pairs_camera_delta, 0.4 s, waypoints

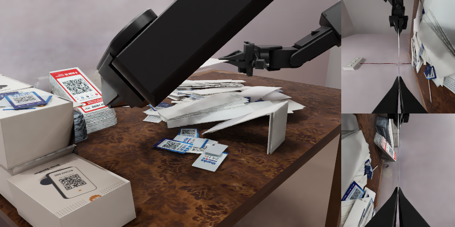R 160 -168 1064, -99 5 -9, -2 -94 -33, 1. L -33 -109 906, 55 -29 78, 2 94 34, 1. Camera 358, -1 -94 -33

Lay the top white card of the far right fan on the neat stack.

R: position x=+0 y=+0 z=+0 rotation rx=+0.0 ry=+0.0 rz=-0.2 grip=+33 | L: position x=-1 y=+1 z=+0 rotation rx=-0.4 ry=-0.2 rz=+0.5 grip=-1
